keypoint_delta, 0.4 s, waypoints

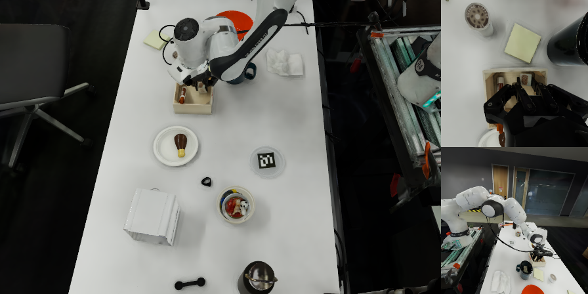R -68 978 739, 7 98 19, 100 -5 -6, 33. Camera 1012, 0 89 45, 100 0 0

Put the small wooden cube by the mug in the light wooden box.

R497495498527496504462501509
